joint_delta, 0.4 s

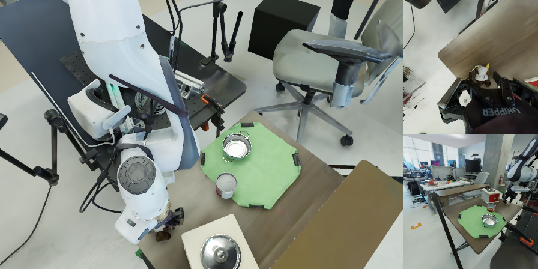R joints -21 43 -4 -117 7 160 2, 519 -244 27, 0 0 -100, 53 85 0, 64. Camera 760 -299 810, -43 37 -82, 65 76 0

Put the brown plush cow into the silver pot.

R500500500500500500500457
